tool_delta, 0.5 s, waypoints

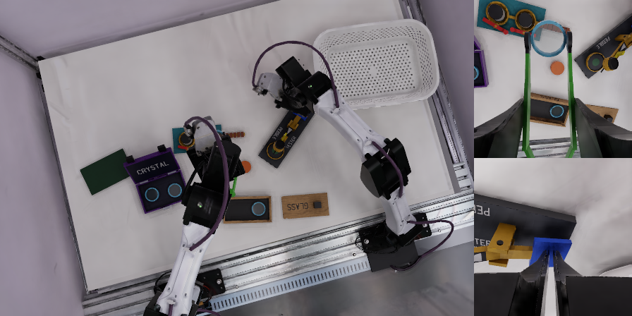R 181 1269 258, -16 98 7, 35 -1 94, 0. L -35 1071 89, -4 84 55, 93 -17 32, 50. Camera 1322, 0 100 9, 100 0 0

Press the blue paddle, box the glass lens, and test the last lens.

R500500500 L453558476488497523489
